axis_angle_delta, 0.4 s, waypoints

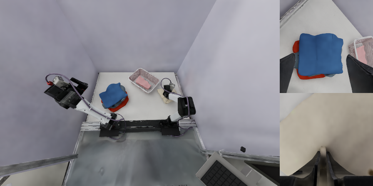R 348 -330 49, 62 -39 -68, -54 -84 -1, 9. L 187 430 420, 86 27 -44, 48 -71 52, 87. Camera -177 32 955, 51 -4 -86, -3 -100 3

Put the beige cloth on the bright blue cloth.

right position: -0.4 -0.1 4.2; rotation: 0.26 0.96 0.07 2.1; gripper: 0.0
left position: 0.0 0.0 0.0; rotation: -0.50 -0.60 -0.62 0.4; gripper: 8.8
